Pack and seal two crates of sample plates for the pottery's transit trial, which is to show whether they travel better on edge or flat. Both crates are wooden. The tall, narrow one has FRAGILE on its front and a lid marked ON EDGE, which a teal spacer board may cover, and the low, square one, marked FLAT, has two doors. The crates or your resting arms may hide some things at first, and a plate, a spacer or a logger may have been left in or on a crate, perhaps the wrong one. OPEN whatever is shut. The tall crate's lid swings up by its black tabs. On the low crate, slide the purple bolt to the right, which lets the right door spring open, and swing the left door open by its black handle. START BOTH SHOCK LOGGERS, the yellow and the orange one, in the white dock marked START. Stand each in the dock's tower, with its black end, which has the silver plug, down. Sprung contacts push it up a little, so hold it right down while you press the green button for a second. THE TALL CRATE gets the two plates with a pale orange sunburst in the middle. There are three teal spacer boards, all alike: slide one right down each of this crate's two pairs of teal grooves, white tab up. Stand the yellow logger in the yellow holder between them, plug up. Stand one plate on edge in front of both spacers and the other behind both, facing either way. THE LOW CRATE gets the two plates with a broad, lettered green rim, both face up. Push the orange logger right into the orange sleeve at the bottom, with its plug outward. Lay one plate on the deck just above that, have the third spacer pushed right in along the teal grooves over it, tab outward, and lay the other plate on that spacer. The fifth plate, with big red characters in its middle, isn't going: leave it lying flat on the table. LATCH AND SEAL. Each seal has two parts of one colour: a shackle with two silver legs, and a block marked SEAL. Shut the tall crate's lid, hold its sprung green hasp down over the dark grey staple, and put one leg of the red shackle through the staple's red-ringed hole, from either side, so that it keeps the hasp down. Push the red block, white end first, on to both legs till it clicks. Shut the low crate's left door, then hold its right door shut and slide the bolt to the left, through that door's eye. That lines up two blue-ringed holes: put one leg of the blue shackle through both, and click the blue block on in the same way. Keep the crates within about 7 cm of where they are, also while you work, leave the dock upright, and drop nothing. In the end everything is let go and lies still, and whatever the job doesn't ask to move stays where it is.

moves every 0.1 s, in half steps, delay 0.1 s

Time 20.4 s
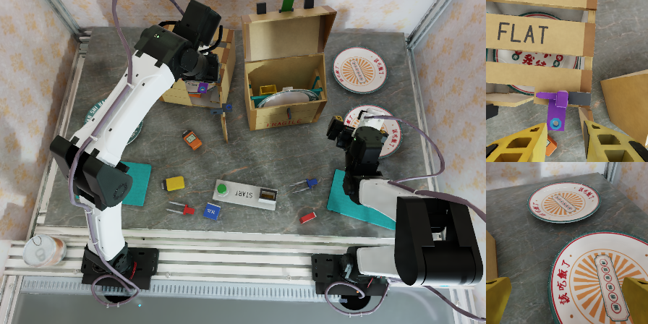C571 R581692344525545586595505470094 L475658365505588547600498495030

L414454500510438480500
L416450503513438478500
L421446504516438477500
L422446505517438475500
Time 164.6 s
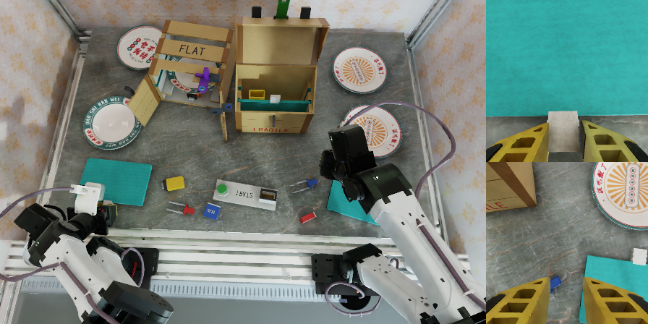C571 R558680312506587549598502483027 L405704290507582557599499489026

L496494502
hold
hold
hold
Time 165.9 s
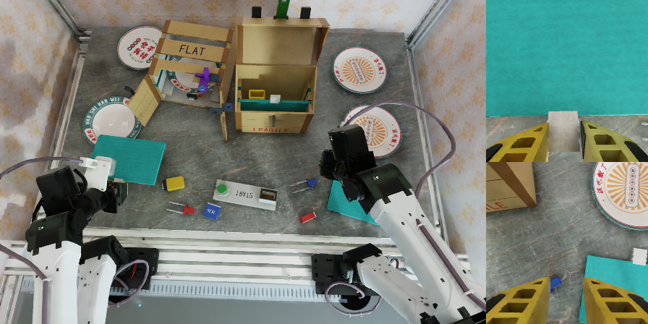C571 R558680312506587549598502483027 L418689301511581557599496486026

L536470503503486490490
L545468503505492491490
L563458508508500491490
L542464511509496493490
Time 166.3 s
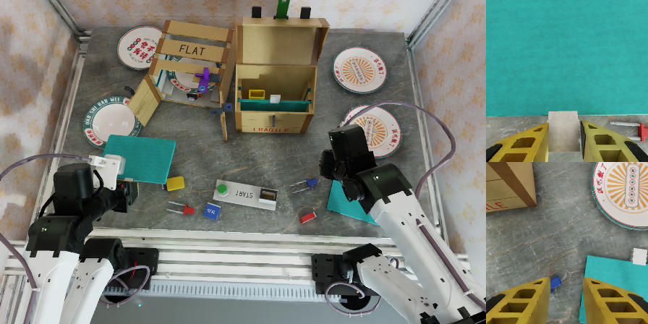C571 R558680312506587549598502483027 L428685300517581555598490484026

L537474527512490496490
L544486540514490497490
L564488553518496497490
L552482557521492496490
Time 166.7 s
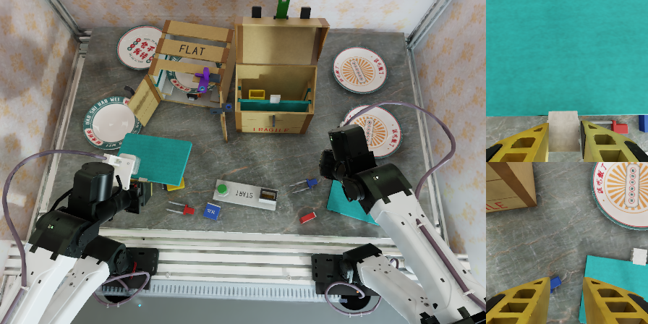C571 R558680312506587549598502483027 L437683300522582554597488479026

L539480579524484498490
L532480598526482504490
L537480613526484507490
L534472599528488503490
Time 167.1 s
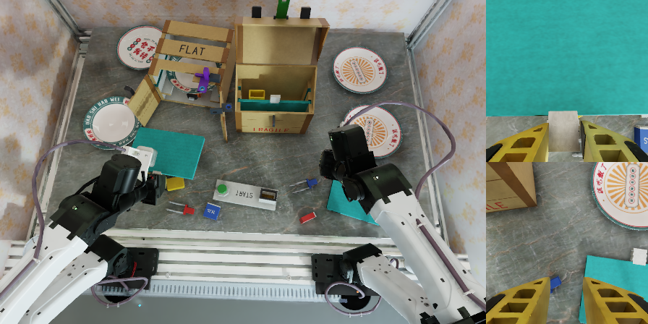C571 R558680312506587549598502483027 L444686306518583553598491480026

L537466602529490501490
L538464600528492503490
L541468599523494504490
L527474591522494506490
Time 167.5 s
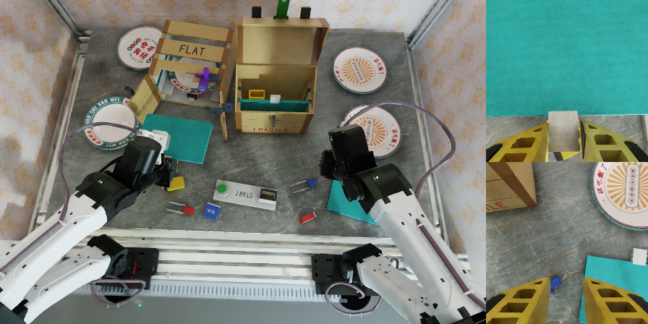C571 R558680312506587549598503483027 L449687317513582555598497482026

L513472580520494505490
L503476572520494505490
L499478564517496506490
L495480555517496506490
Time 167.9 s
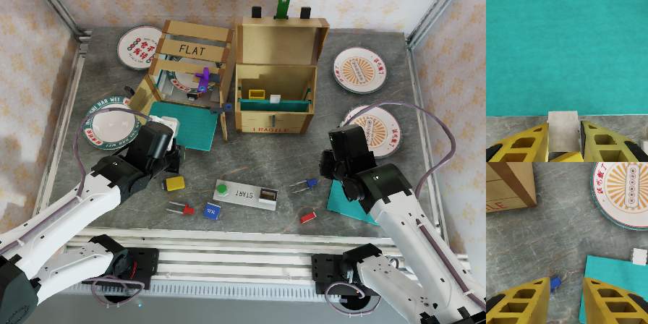C571 R558680312506587549598502483027 L453686325511582557598499482026

L496486546514496504490
L499492541512498503490
L499496541511498502490
L500498539509500501490
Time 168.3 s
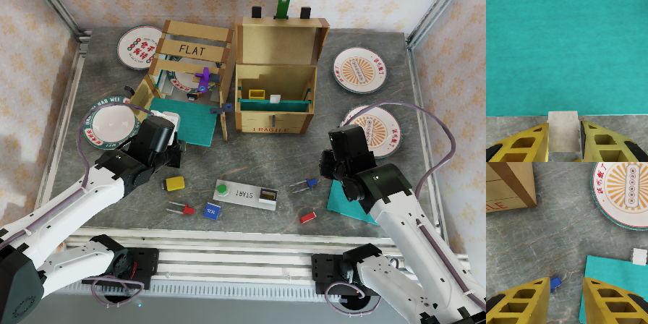C571 R558680312506587549598502483027 L453687328509582557599501483026

L502496539508500498490
L504492535511502497490
L506490532511502497490
L506488529513502498490
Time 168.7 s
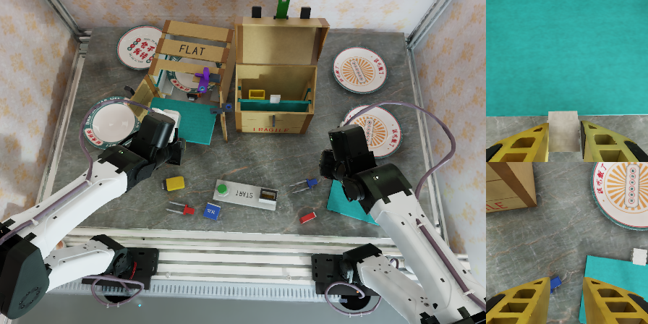C571 R558680312506587549598502483027 L452689330508583555599501483026

L504488528511500497490
L502486527513500498490
L503486525513500498490
L503486525513500498490
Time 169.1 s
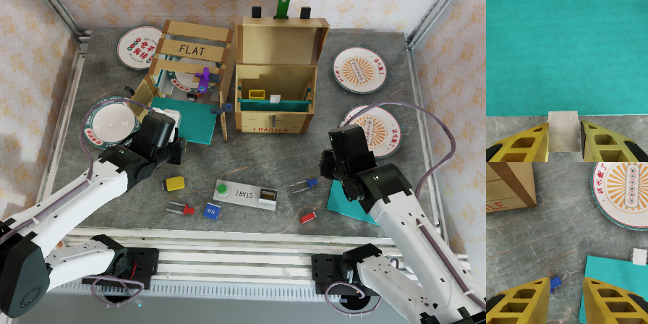C571 R558680312506587549598502483027 L453689331509583556599501483026

L503488523510500499490
L501492517507500500490
L501494510
L500496504
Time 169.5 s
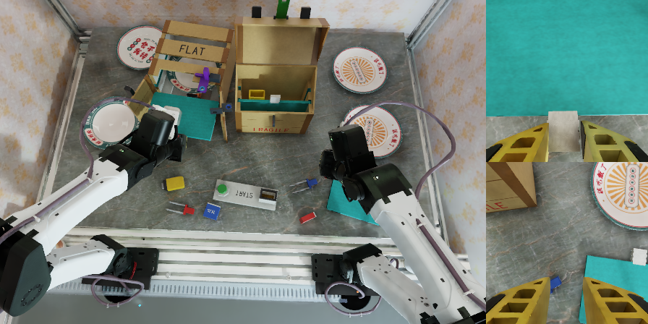C571 R558680312506587549598502483027 L453688333510581558598501482026

hold
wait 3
L495500504
L494498510
L493498512
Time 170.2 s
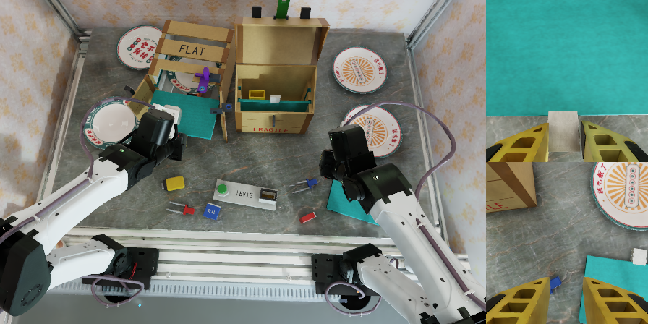C571 R558680312506587549598502483027 L453687334510580559598501482026

L493500515500502500490
L496502514
L498502511
L503502507
